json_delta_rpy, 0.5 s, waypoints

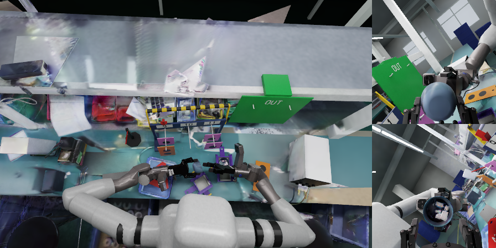R 261 -66 262, 2 95 33, 50 27 -82, 69. L 258 -8 274, 11 -97 23, -79 -23 -56, 60. Camera 77 54 1222, 39 -1 -92, 2 -100 2

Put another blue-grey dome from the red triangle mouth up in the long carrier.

{"right": {"position": {"x": 0.7, "y": 34.5, "z": 9.8}, "rotation": {"roll": -0.1, "pitch": 0.2, "yaw": -0.3}, "grip": 1.00}, "left": {"position": {"x": 0.1, "y": -0.1, "z": 0.9}, "rotation": {"roll": -0.1, "pitch": 0.0, "yaw": -0.1}, "grip": 0.68}}
